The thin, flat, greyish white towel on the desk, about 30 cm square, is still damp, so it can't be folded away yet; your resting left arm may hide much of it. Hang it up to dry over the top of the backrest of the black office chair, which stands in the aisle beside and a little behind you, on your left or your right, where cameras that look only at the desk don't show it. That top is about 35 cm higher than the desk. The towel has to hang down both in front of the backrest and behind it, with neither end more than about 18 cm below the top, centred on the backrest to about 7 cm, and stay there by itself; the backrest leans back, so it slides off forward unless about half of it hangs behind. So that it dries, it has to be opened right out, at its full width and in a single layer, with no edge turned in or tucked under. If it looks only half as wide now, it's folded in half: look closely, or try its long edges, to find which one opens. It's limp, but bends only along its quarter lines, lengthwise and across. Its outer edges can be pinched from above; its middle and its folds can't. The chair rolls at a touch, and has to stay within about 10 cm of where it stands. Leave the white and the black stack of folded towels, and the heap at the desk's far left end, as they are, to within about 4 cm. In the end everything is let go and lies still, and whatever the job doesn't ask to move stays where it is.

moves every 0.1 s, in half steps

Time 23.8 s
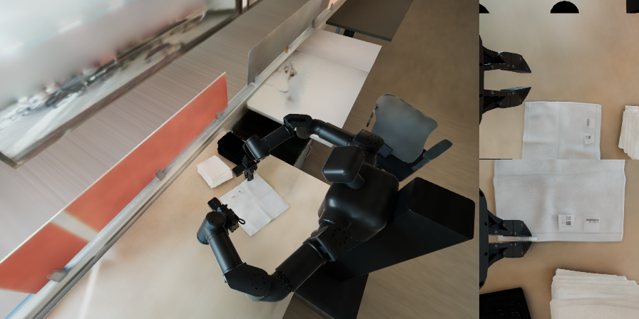C555 R512815433500600500438500578009e579710449 L487783339500600500576500565032e514703270

R503478501
R505456502503498501492
R501436506505494507492
R499428509506492508492
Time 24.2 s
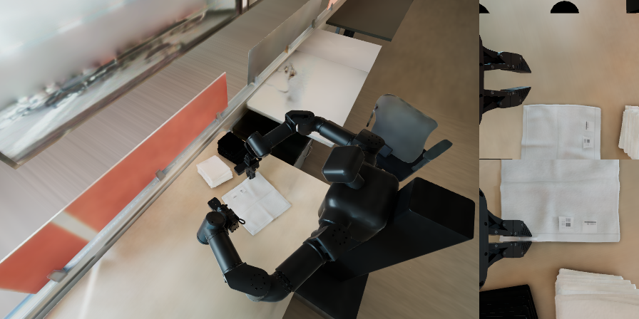C555 R515808434500600502436499577009e581706452 L487783339500600500576500565032e514703270

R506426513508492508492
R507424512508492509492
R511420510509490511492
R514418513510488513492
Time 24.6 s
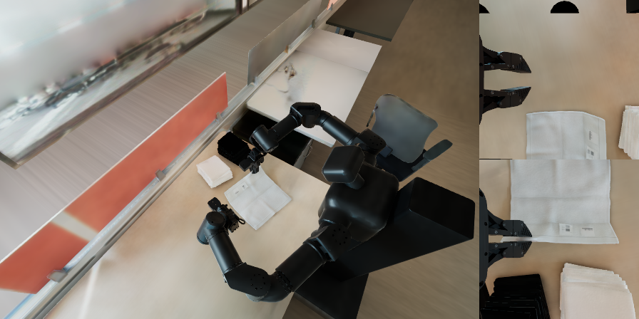C555 R519795436495600507432491572008e586698458 L487783339500600500576500565032e514703270

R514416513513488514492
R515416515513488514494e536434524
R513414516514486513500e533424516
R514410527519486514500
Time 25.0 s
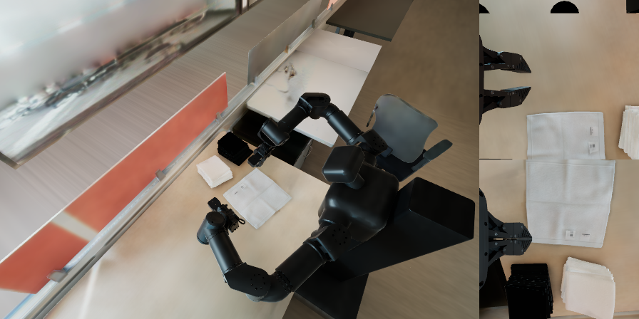C555 R524779439486598516427479565000e592688462 L487783339500600500576500565032e514703270

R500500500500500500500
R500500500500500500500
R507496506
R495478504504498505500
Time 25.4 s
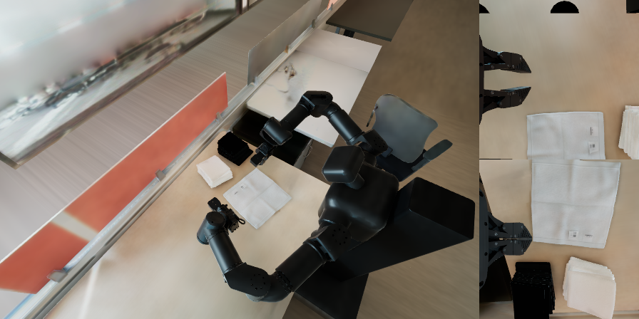C555 R526778440487598517426479564000e594686463 L487783339500600500576500565032e514703270

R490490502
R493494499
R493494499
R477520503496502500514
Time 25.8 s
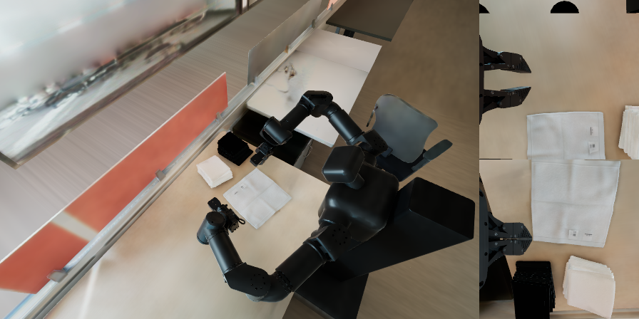C555 R524778440486598517426479564001e593686463 L487783339500600500576500565032e514703270

R466548506491504495513
R477550508492504492511
R477552508492504492518
R466556508491506493515e475516478
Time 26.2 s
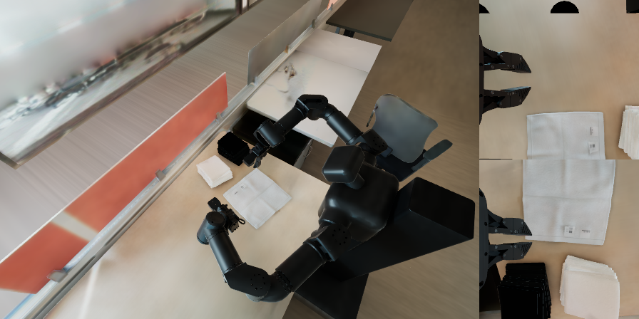C555 R518788441491599511427486567018e589690460 L487783339500600500576500565032e514703270

R477550508493506494511e479514481
R482552508493506494512
R480562504489506494510
R489548505493504494507
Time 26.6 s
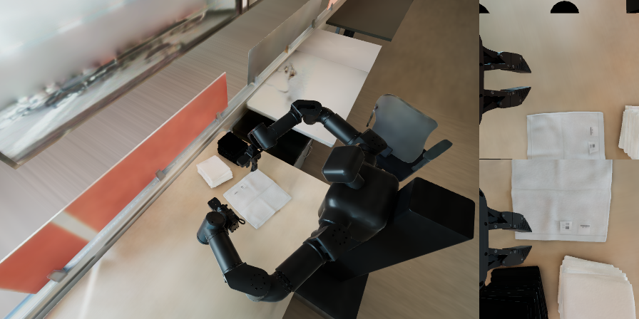C555 R514798442495600505430493571032e585695457 L487783339500600500576500565032e514703270

R497544503496504495506
R494544501494504496500
R501550502493504494500
R501530502e498532501
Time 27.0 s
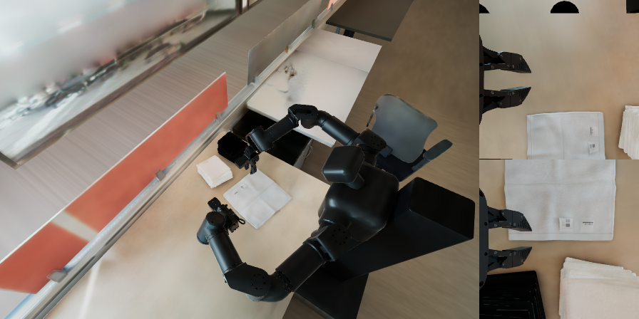C555 R514806443498600502431498573037e583700455 L487783339500600500576500565032e514703270

R499522498e502530504
R499524494
R501526497
R499520498
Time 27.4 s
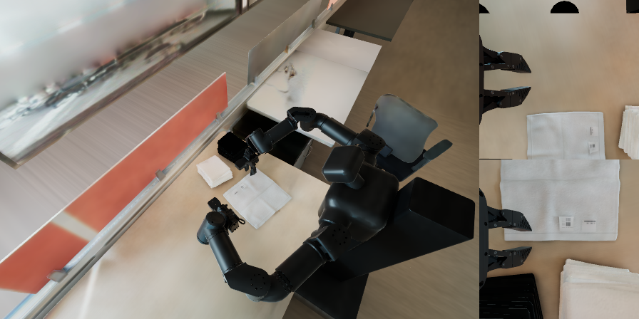C555 R514810443499600501432499573037e583704455 L487783339500600500576500565032e514703270

R499512498
R497512499
R496512500
R500514500
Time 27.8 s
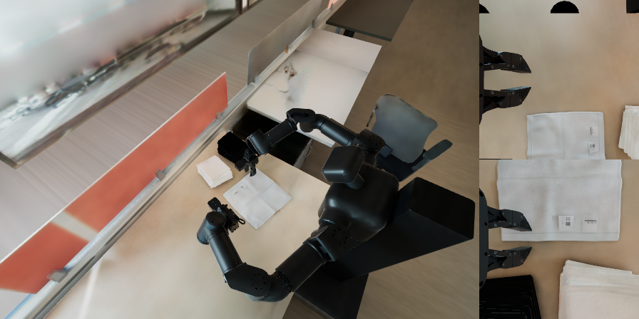C555 R514813443499600501432499573037e583706454 L487783339500600500576500565032e514703270

R500514500
R498512501
R498508501e503516503
R497504499e503512503
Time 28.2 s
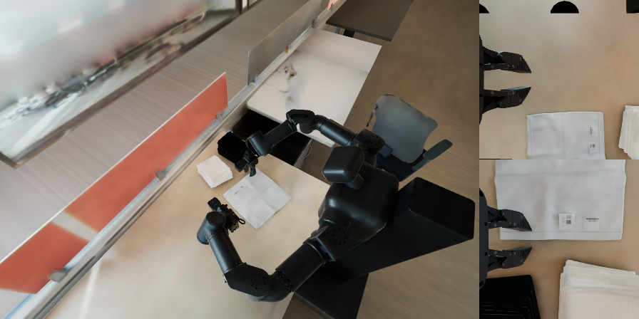C555 R513814443498600502431498573037e583708454 L487783339500600500576500565032e514703270

R502502495
hold
hold
hold
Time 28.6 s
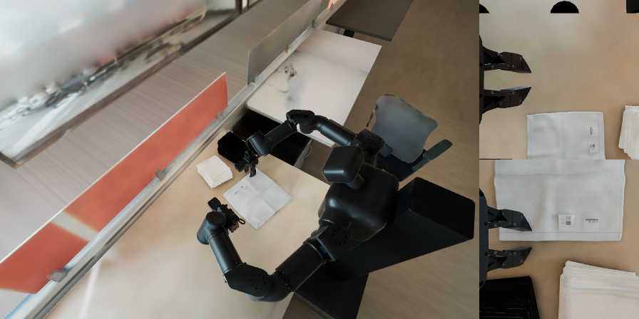C555 R514814443499600501431498573037e583708454 L487783339500600500576500565032e514703270

R499500498498500501463
R500500500498500501463
R500500500500500500473
R499500498500500500492
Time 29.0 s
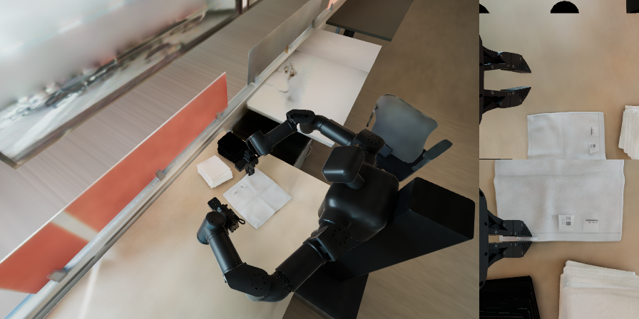C555 R514814443498600501431498573009e583708455 L487783339500600500576500565032e514703270

R499500498500500500492
R500500500500500500492
hold
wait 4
R501478497
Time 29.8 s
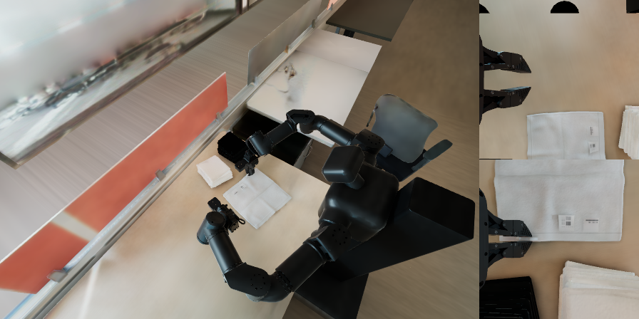C555 R514814442499600501431499573009e583707455 L487783339500600500576500565032e514703270

R505454496
R504434494503498501492
R504428494503498503492
R507424491508496508492
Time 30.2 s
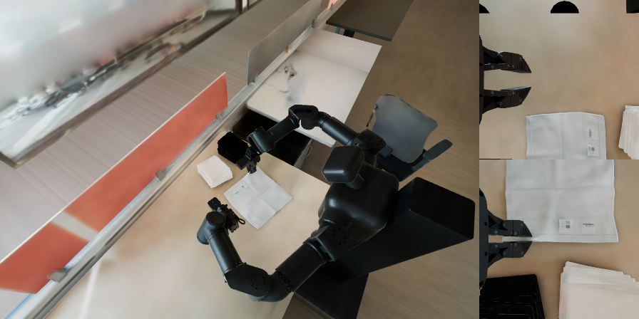C555 R516803441498600502431497572009e585701457 L487783339500600500576500565032e514703270

R509420492512494512492
R512416486513492514492
R512416486515492515492
R512414488517490514492
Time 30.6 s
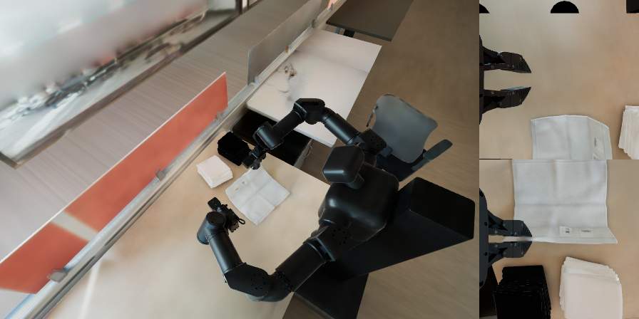C555 R519787439489599512428484568009e589695461 L487783339500600500576500565032e514703270

R513412486517490514492
R511408491521490517492
R511408491521488517492e510446498
R511408495523486514492e512416486
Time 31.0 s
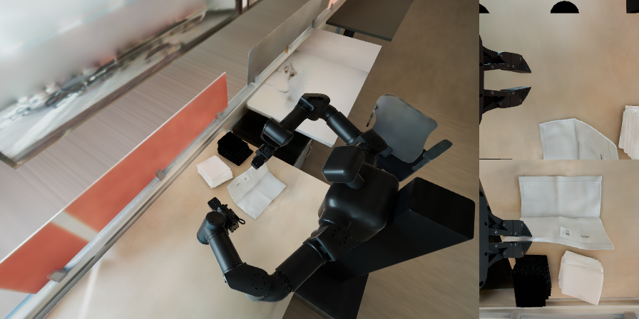C555 R523771436478595524426468559009e591687461 L487783339500600500576500565032e514703270

R510402509530486513492
R508402514533484512492
R507402521534482509492
R505400531534480509492e536398467
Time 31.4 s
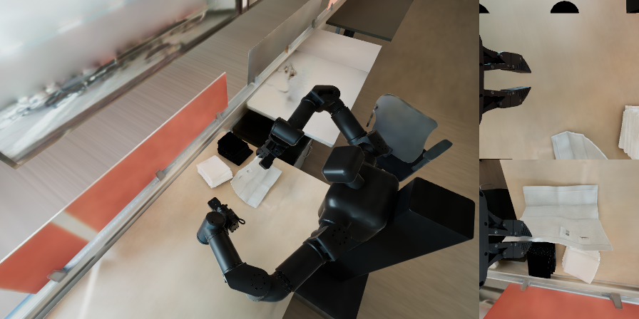C555 R525752439469586540423452542009e594670456 L487783339500600500576500565032e514703270

R506398534536478508492
R507398541537476510492
R507400541534476509492
R511400545533476510492e589420490
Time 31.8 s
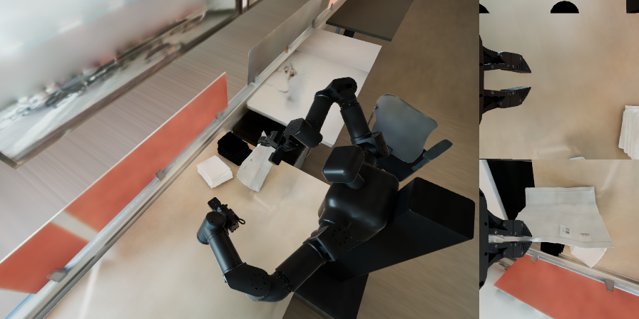C555 R526733446456573553421441516009e605655453 L487783339500600500576500565032e514703270

R512398547531476511492e610414483
R516394556527478512492
R518392557523478514492
R525396557515480515492
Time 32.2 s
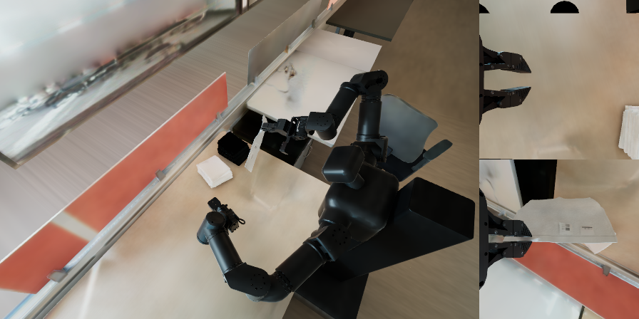C555 R528714455441559554426434491009e629643452 L487783339500600500576500565032e514703270

R526398556511482515492
R518436538504492509492
R512476519e530514515
R503498503e499512513
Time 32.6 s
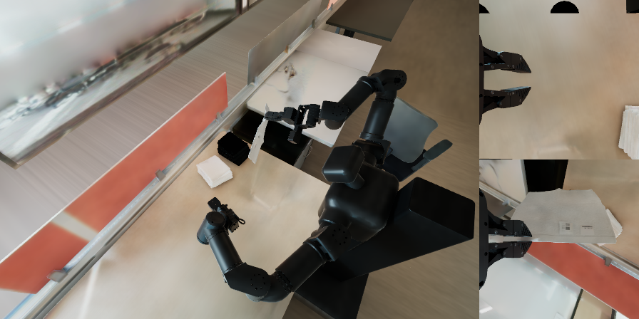C555 R530703461435554553430430485009e646643455 L487783339500600500576500565032e514703270

hold
hold
hold
hold
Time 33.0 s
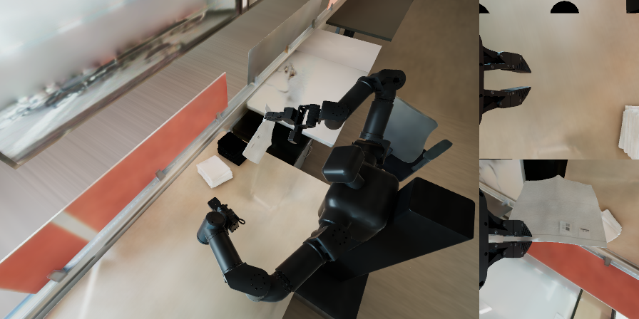C555 R530703461435555552430430485009e646644455 L487783339500600500576500565032e514703270

hold
hold
hold
hold
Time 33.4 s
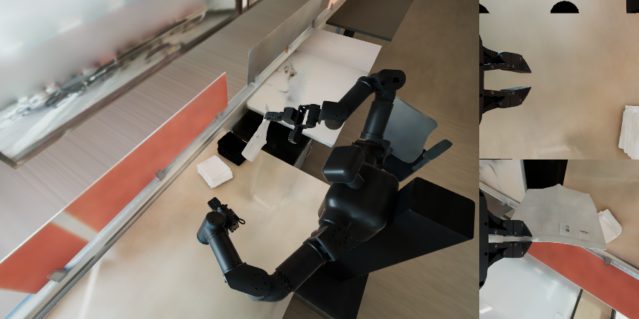C555 R530703461435555552430430485009e646644456 L487783339500600500576500565032e514703270

hold
hold
hold
hold
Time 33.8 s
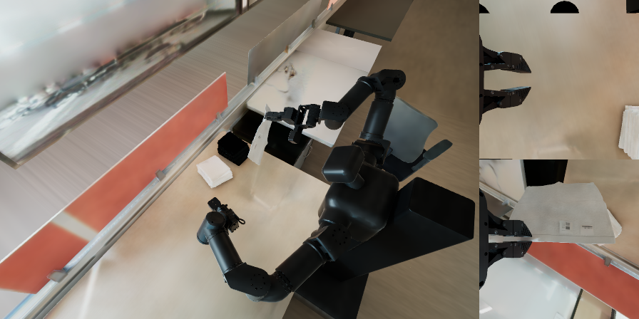C555 R530703461435555553430430485009e646644456 L487783339500600500576500565032e514703270

hold
hold
hold
hold
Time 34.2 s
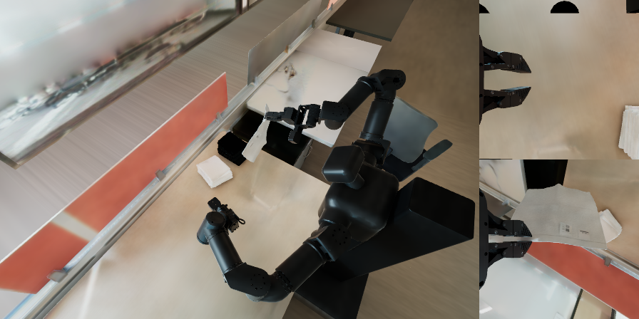C555 R530703461435555553430430485009e646644456 L487783339500600500576500565032e514703270

hold
hold
hold
hold
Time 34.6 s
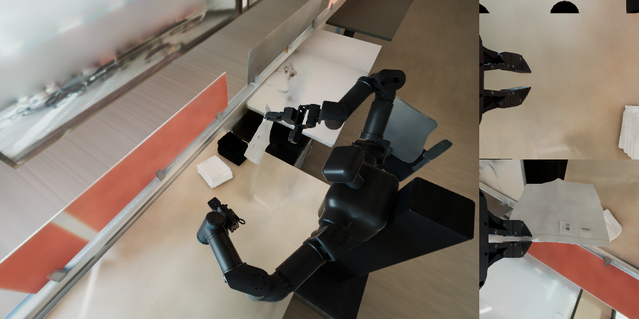C555 R530703461435555553430430485009e646644456 L487783339500600500576500565032e514703270

hold
hold
hold
hold
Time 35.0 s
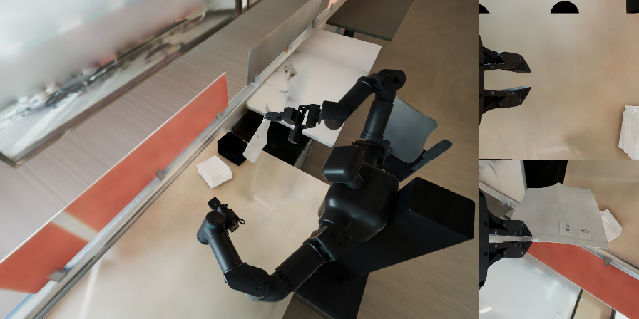C555 R530703461435555553430430485009e646644456 L487783339500600500576500565032e514703270

hold
hold
hold
hold
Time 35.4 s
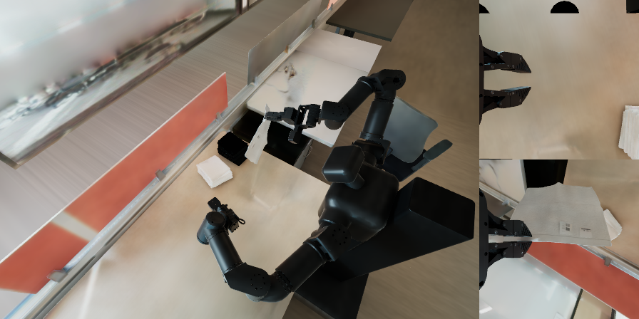C555 R530703461435555553430430485009e646644456 L487783339500600500576500565032e514703270

hold
hold
hold
hold
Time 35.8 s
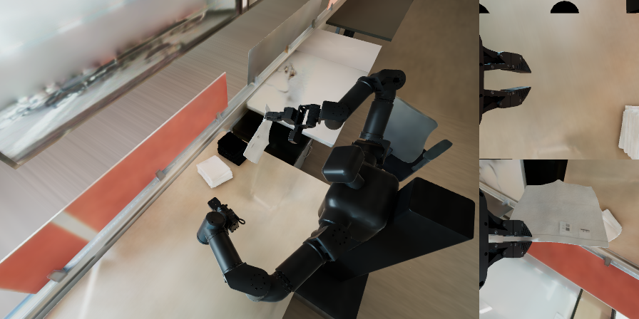C555 R530703461435555553430430485009e648645456 L487783339500600500576500565032e514703270

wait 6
R513468520502496504492
R528436540502494506492
R548418562502498510492e600608576
R558422569503500512492e583660601
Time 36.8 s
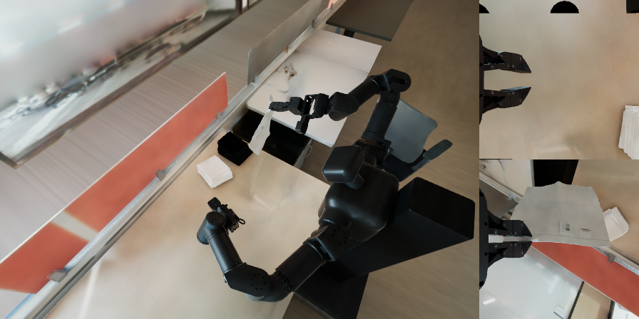C555 R537691469431550552433429480009e661656463 L487783339500600500576500565032e514703270

R562458563498502512492e564662583
R557486556498504510492
R552496550499506509492
R533496531499504507492
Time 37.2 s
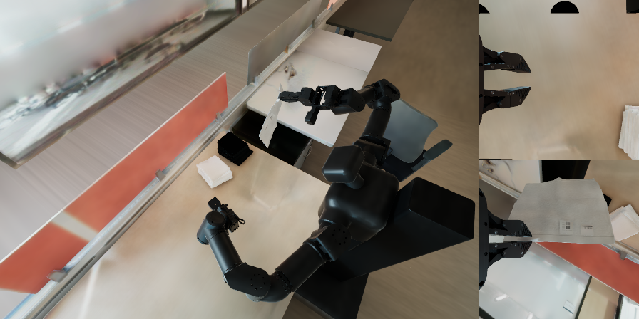C555 R548687481430546555437425482009e670685475 L487783339500600500576500565032e514703270

R534506529501506506492
R544512537506508508492
R551522543503510512492
R533518527499506507492
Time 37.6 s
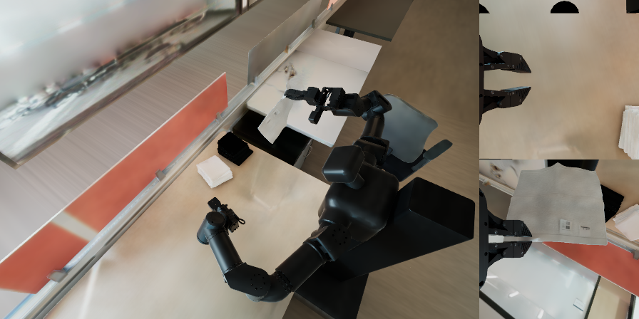C555 R557689488431540561440421484009e673705476 L487783339500600500576500565032e514703270

R536518524501508506492e526554484
R549514533506514508492e540556472
R559528542506516508492
R540526526502510504492
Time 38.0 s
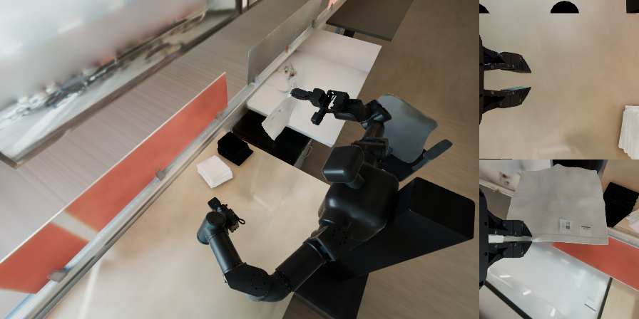C555 R566692495435534568444418486009e679718471 L487783339500600500576500565032e514703270

R543518523502512506492
R554508529508516508492e536542463
R563516534506518508492e543544453
R543512523503512503492
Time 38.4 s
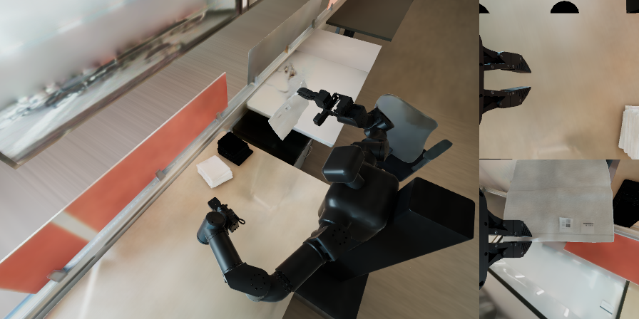C555 R576693501441528576447416489009e685727464 L487783339500600500576500565032e514703270

R544510522503514503492
R558504527507518506492
R567508530507522506492
R543504519503514503492e522512471
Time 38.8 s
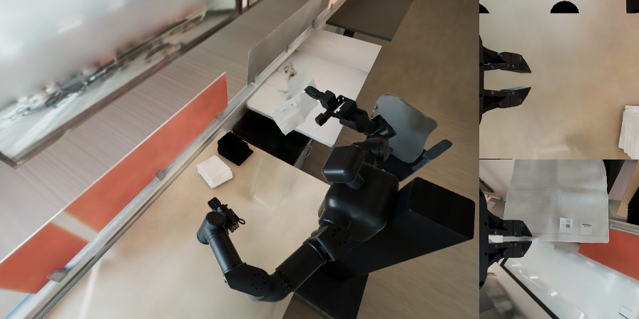C555 R588694506450522584449415492009e690734457 L487783339500600500576500565032e514703270

R542504517503514503492e524504474
R558498523506520504492
R568500527506522504492
R547500517503514503492
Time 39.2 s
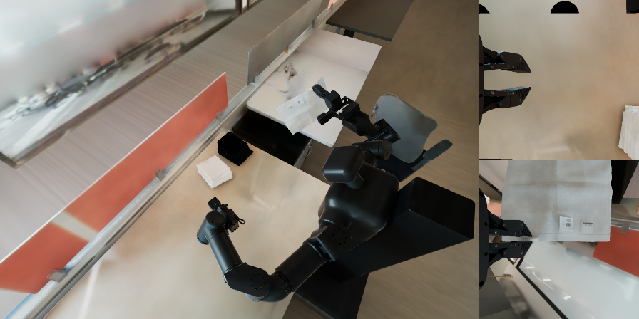C555 R599694511461518590450413496009e694736451 L487783339500600500576500565032e514703270

R546498515505516502492
R558494519507520501492
R568498521505522502492e525498467
R548498514503516501492e521494478
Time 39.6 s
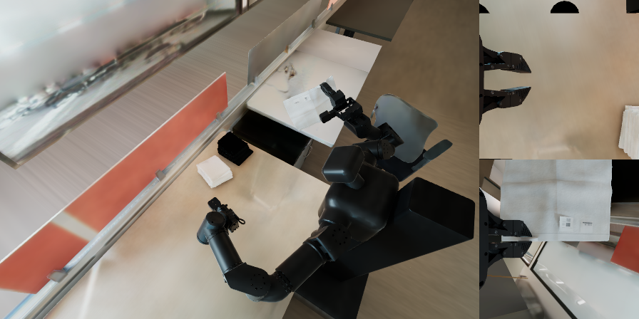C555 R610693514473514595451413499009e697738445 L487783339500600500576500565032e514703270

R547498513504516500492
R561494515505520502492
R573496517505524502492
R549496512503516501492e514494483
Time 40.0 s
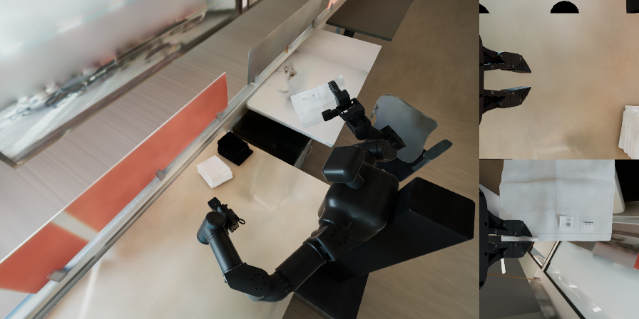C555 R622691517487510599453412502009e699739441 L487783339500600500576500565032e514703270

R549500512502516499492e517490484
R562496512504520498492
R574496514503524501492
R550496509503516501492
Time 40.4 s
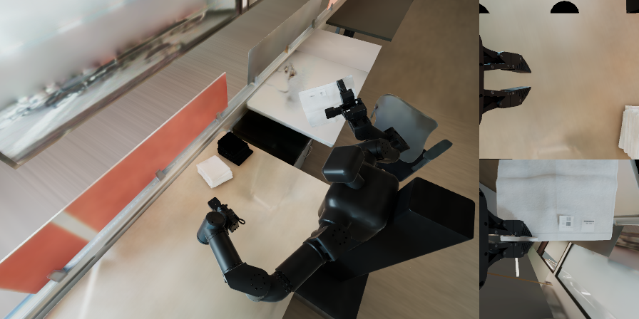C555 R634690519500508600453412507009e701738437 L487783339500600500576500565032e514703270

R549496507502516499492
R564496507502520499492e515488480
R576494509502524499492e518486477
R551498506502516499492
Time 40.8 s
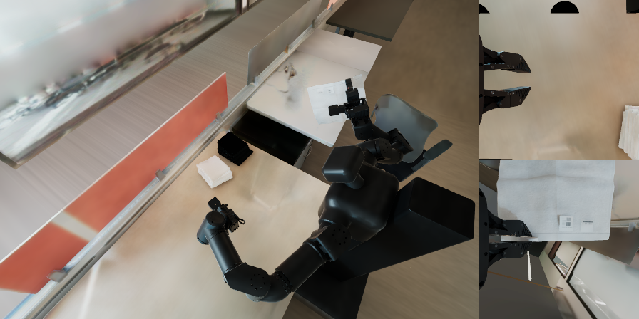C555 R646689520513506599454412512009e704737434 L487783339500600500576500565032e514703270

R550498505502516499492
R564496503502520499492
R575496502502524499492
R551498502500516500492
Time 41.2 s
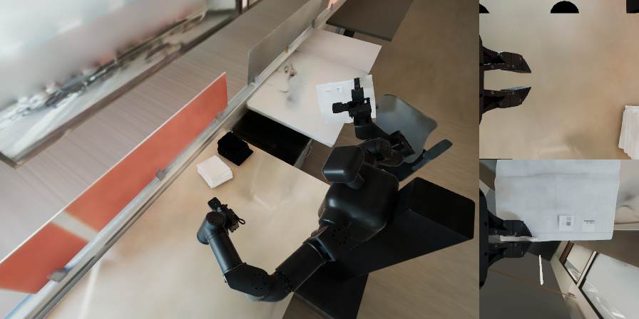C555 R658688520527505596456411516009e705737430 L487783339500600500576500565032e514703270

R548498501499514498492e513486484
R563496499499518498492e517484478
R575498498500522500492
R577496497502524499492
